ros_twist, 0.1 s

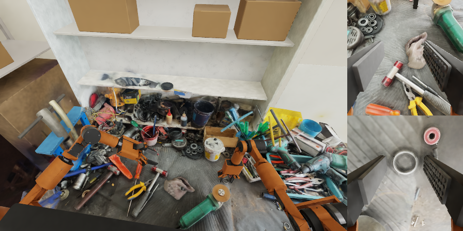R 511 -227 15, 0 0 -100, 7 -100 0, 48. L 471 159 225, 18 -68 -71, -97 -26 0, 51. Base. Head 8 44. Camera 55 10 927, 71 10 -69, 14 -99 0

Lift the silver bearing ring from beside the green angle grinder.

right_twist: {linear: {x: 0.000, y: -0.003, z: -0.014}, angular: {x: 0.00, y: 0.00, z: 0.00}}
right_gripper: {position: 0.050}
left_twist: {linear: {x: 0.000, y: 0.000, z: 0.000}, angular: {x: 0.00, y: 0.00, z: 0.00}}
left_gripper: {position: 0.052}
cmd_vel: {linear: {x: 0.000, y: 0.000}, angular: {z: 0.00}}
head: {pan: 0.00, tilt: 0.00}
